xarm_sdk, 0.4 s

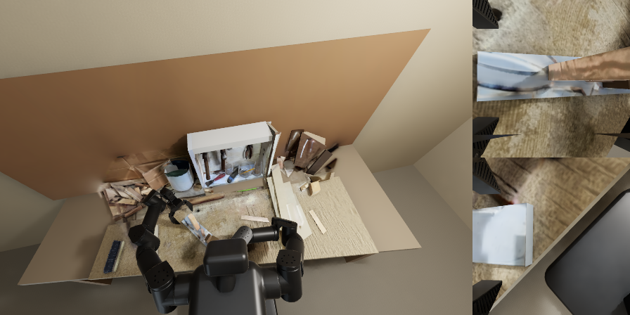R 177 36 22, 17 19 -97, -72 70 1, 108. L 427 287 31, -34 -37 -86, -72 69 -1, 108. Camera -57 -53 1244, 63 -3 -77, -8 -100 -3
right.set_servo_cartesian([177.2, 36.3, 21.6, 179.5, 14.9, -134.3])
right.set_gripper_position(850)
left.set_servo_cartesian([426.5, 287.4, 31.2, -179.1, -30.2, -134.4])
left.set_gripper_position(850)

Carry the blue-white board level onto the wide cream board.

right.set_servo_cartesian([178.5, 33.5, 6.6, 180.1, 14.8, -134.0])
left.set_servo_cartesian([424.2, 289.5, 12.4, -179.9, -30.1, -134.0])
